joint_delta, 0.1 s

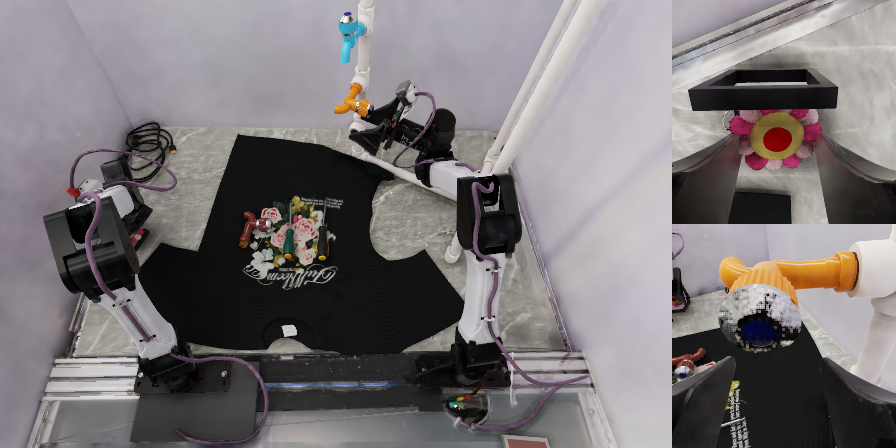R joints 8 125 85 53 -58 14, 534 -88 234, 41 91 12, 91 -40 -6, 73. L joints 22 107 65 -21 -25 -42, 354 499 37, 22 54 -82, 93 -36 1, 60. Camera -190 9 945, 53 -4 -85, -2 -100 3

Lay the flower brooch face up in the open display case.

R500500500500500500501 L501504494499502499460
